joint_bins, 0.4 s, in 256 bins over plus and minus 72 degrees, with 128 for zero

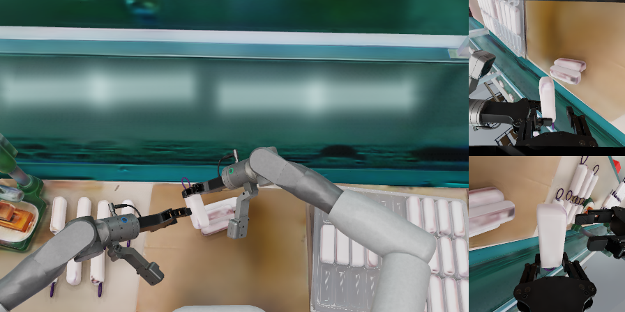R joints 81 23 -90 -75 -40 -45 18, 462 103 183, 2 70 -71, -39 66 64, 36. L joints -69 81 83 -124 25 -20 -27, 392 128 202, 40 -65 -65, -14 66 -74, 53. Camera 59 -4 1197, 45 0 -89, 2 -100 1

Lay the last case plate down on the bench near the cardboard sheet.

128 128 128 128 128 128 128 0 128 127 128 128 128 129 127 189
